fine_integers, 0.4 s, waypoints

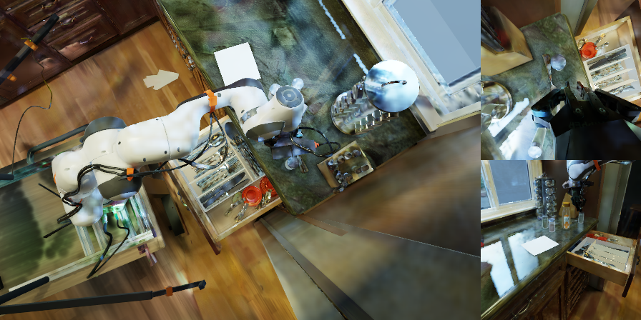R 693 -114 125, -3 -25 -97, -98 19 -2, 25. Camera 498 -214 1247, 4 10 -99, 93 -37 0
69289,-11435,12476,18733,-22745,2583,2480

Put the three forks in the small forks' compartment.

75256,-13654,10631,20614,-21005,2669,2480
